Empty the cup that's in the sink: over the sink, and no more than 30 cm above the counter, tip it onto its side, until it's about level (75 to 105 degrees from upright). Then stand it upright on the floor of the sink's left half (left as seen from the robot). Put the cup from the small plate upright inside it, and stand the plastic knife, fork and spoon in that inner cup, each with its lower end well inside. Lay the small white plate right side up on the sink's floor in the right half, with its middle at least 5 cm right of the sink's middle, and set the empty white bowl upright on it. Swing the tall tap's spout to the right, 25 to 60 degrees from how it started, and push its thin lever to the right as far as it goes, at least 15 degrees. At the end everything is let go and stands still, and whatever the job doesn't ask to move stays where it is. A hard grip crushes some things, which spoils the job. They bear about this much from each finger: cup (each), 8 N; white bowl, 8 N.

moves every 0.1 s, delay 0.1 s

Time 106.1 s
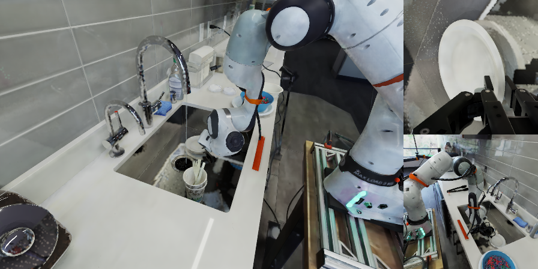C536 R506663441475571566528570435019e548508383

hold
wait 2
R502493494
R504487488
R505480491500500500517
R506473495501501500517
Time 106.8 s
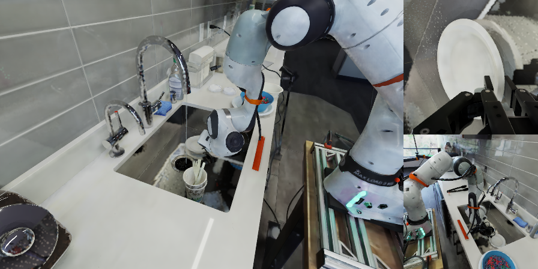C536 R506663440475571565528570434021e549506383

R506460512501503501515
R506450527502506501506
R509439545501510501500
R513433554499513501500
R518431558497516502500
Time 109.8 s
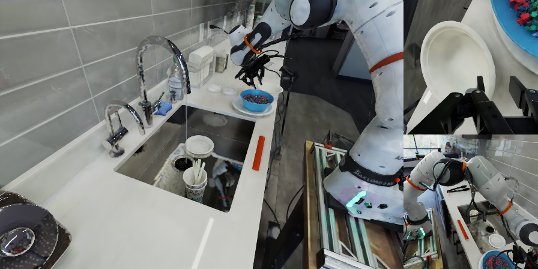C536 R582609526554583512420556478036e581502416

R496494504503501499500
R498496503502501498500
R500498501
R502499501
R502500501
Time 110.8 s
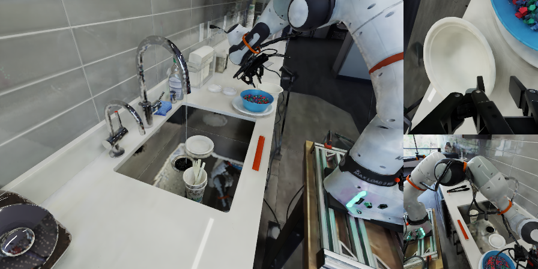C536 R581608527556582513421557480036e580503417

hold
R505508501
R511516502
R517525503
R522532505
R520532508
R518529508502499502500
R511519507502499503500
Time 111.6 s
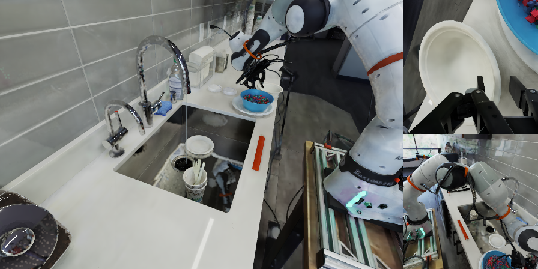C536 R588617528558581512422559480036e581506418

R505510506502499503500
R501504505502499503475
R499501504502499503475
R499501504502499503477
R499501504502499503488
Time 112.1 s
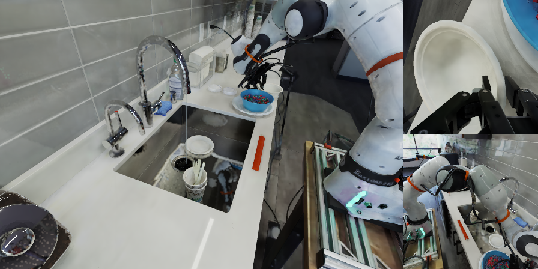C536 R589619529557581512421558480015e581508420

R500501502
hold
R500501498
R499501496
R498500496
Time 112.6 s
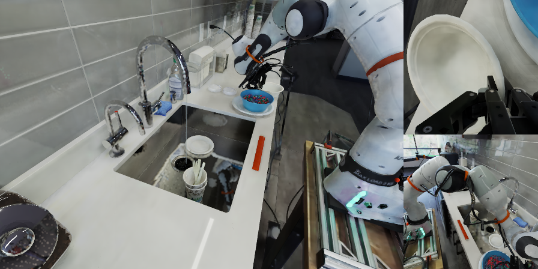C536 R590620530556582514420557481012e582508420

R498499496
R499498497
R500497499
R501497499501500496500
R502497500502500492500
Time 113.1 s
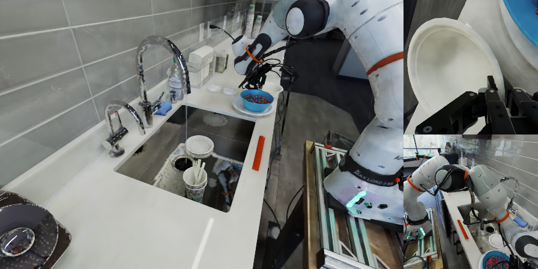C536 R589619529556582514420557481012e582507419

R501495499502500489500
R500493499502500488500
R501482499501501489500
R502472500501501492500
R503469502501501494500
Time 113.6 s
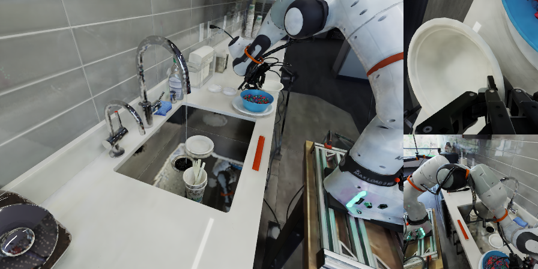C536 R589616529561577517425564481012e580506418

R503466502500501495500
R503474500499501496500
R503484498499501496500
R503492497498500496500
R503496496498500495500
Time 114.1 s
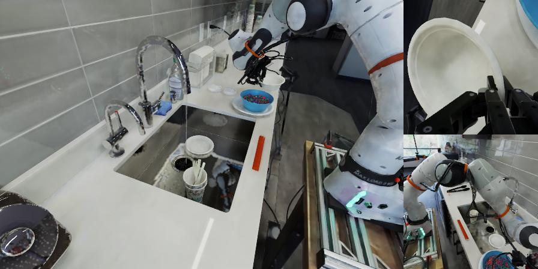C536 R589609530562577518425564483012e580504417

R503497496498500495500
R503496497498500496500
R501497498498500496500
hold
hold
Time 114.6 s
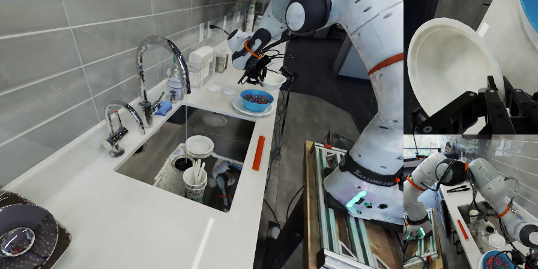C536 R590607528565574516428567483012e579504416

R500502503
R500503504
R499503504
R498503503
R498502502
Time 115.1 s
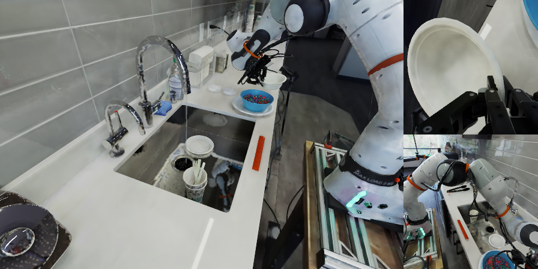C536 R590608529566574516429568482012e578504416

hold
hold
hold
hold
hold
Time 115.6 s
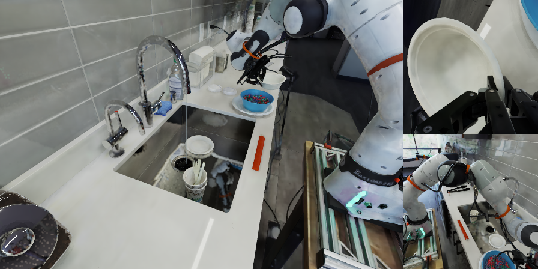C536 R590608529565574516428567482012e578504416

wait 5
R495491496500498501500
R492481493500496501500
R476470479499490501500
R461461464499483502500
R446462447498475502500
R437466433497470502500
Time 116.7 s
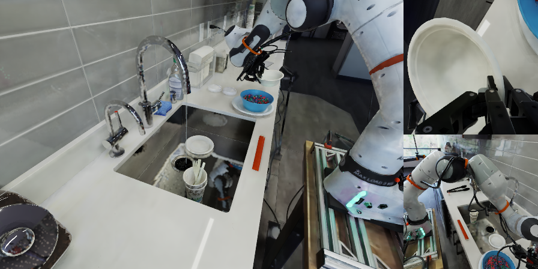C536 R580600526563574523431567473012e577497410

R435476424496467503500
R437483420496465503500
R440491419496464504500
R442495419496463504500
R443501419495463504500
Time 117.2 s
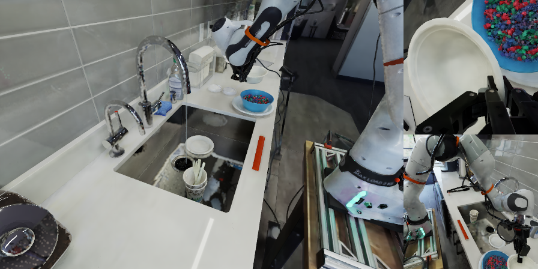C536 R553593503548576543447564445012e578480393

R443504419495462504500
R443510420495462503500
R443514420495461503500
R445522421495462503500
R446528422495463503500
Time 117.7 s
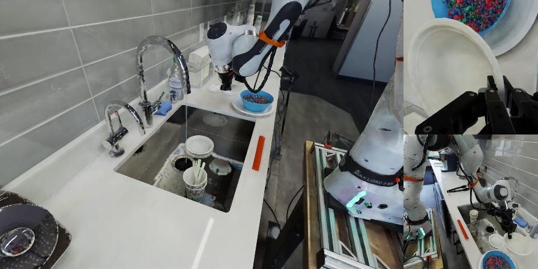C536 R529598478523580556477560423012e581472382

R450537425495464503500
R453545428495466503500
R459557433495470504500
R463569438495473504500
R470583448495478503500
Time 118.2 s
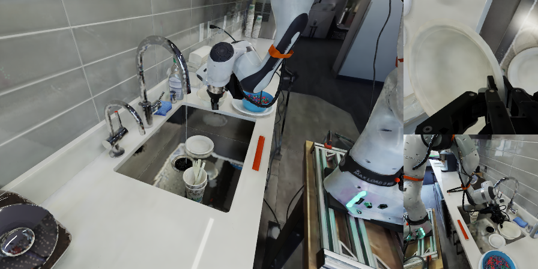C536 R511612455497582557511557419012e575475380

R475591456495482502500
R481592469495487502500
R485591478495491502500
R489575484496495502500
R491560487496497502500
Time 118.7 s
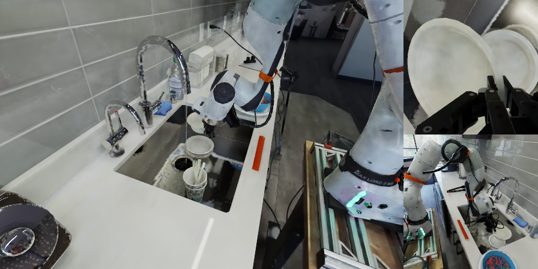C536 R506642446488583555525556421012e561489384

R493537488496498502500
R494520490496499503500
R497508491496499503500
R499504490496499502500
R501503489496499502500
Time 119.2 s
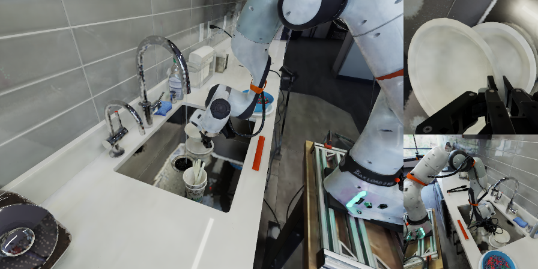C536 R503650446487582555525556421012e555498386

R503504487496499501500
R503504488496500501500
R504503491497500500500
R504502494
R503501497
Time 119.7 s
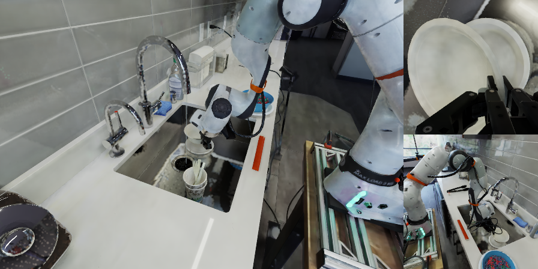C536 R503651443486584552525554420012e555498387

R502500499
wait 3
R500506501
R500513501
R500521501
R499528502
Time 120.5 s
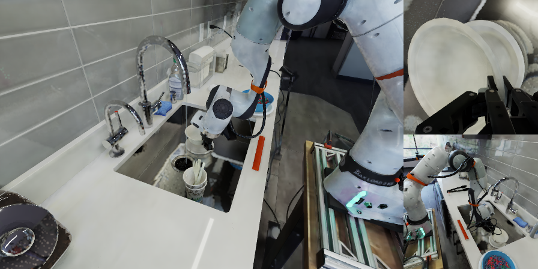C536 R505653442486585551525553419012e555500387

R497528504
R495525506
R494517507
R493510508
R493505508503500501516
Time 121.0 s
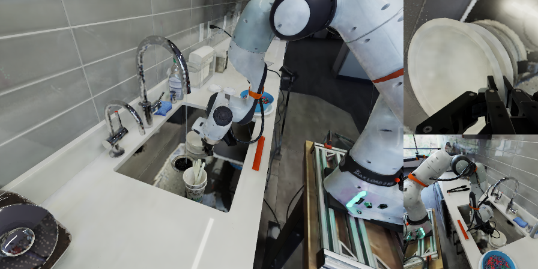C536 R506660441487586550525551418012e553504389

R494502507503500501516
R495502507503500501513
R496502506
R496502505
R498502503
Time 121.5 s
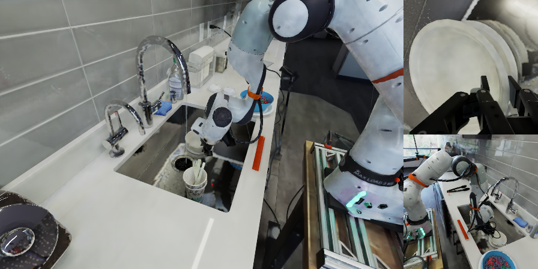C536 R504661442486585551525553419027e553505390

R499502502
hold
hold
hold
hold
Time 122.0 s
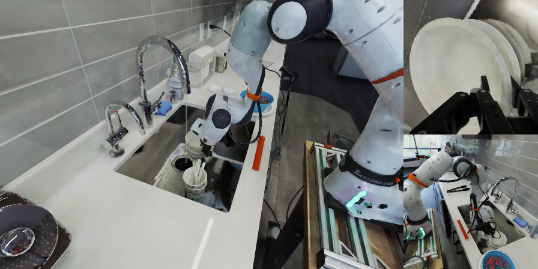C536 R504661443486584552525554419027e553505389

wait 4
R502490494
R503482489
R506467481
R510453475
R516434478500502498524
R521420483499504497524
R526408493498505495521
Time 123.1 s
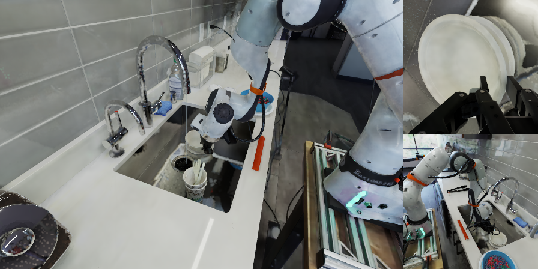C536 R504649438486585551523553419039e558495386

R530402499496506495512
R530400503494506496500
R528401504492506497500
R524403507490507499500
R522406510488508500500
